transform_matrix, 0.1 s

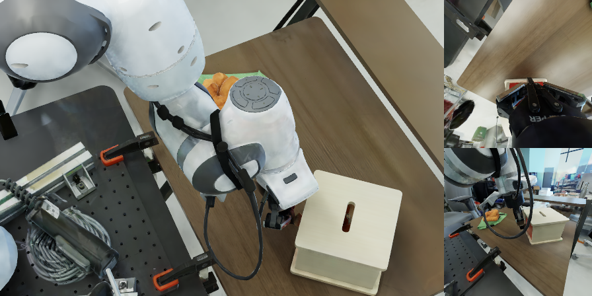R 516 -98 53, 17 -12 -98, 62 78 2, 0. Camera 179 -639 1265, 20 50 -85, 93 -36 1
matrix: -0.762 0.625 0.170 0.516 0.614 0.781 -0.117 -0.098 -0.206 0.016 -0.978 0.053; gripper: 0.000

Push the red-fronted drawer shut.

matrix: -0.774 0.613 0.157 0.519 0.603 0.790 -0.111 -0.100 -0.192 0.009 -0.981 0.054
